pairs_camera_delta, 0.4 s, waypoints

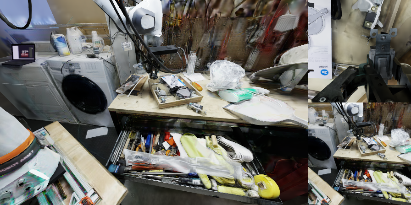R -5 -159 676, 0 80 60, -90 26 -35, 31. Camera 372, -2 -80 -60

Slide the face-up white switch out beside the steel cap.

position x=-70 y=+89 z=-83 rotation rx=-0.5 ry=-0.1 rz=-1.5 grip=-31
